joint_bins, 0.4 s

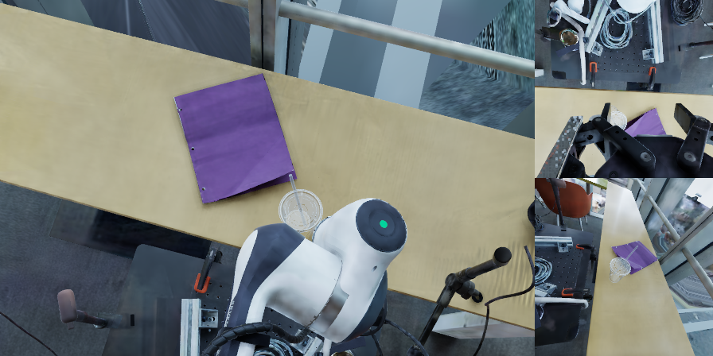R joints 2 -38 -16 -143 2 98 -18, 313 -51 381, -12 23 -97, -11 96 25, 88. Camera 177 -35 1422, 26 7 -96, 28 -96 0

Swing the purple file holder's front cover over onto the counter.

130 158 135 138 137 153 153 235
